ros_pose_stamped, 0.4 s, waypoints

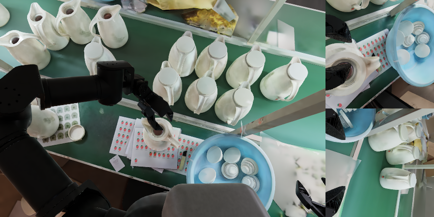R 260 -448 235, 75 31 -59, 36 -93 -4, 92. L 323 122 196, -29 -51 -81, -86 51 -1, 44. Camera 175 95 1035, 24 7 -97, 26 -97 0
right_pose: {position: {x: 0.2601, y: -0.4479, z: 0.2353}, orientation: {x: -0.878, y: -0.154, z: -0.442, w: 0.098}}
right_gripper: {position: 0.0924}
left_pose: {position: {x: 0.3233, y: 0.1221, z: 0.1963}, orientation: {x: 0.470, y: -0.827, z: 0.156, w: 0.265}}
left_gripper: {position: 0.0443}

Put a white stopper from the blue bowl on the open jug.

left_pose: {position: {x: 0.3285, y: 0.1388, z: 0.2168}, orientation: {x: 0.474, y: -0.826, z: 0.153, w: 0.264}}
left_gripper: {position: 0.0464}
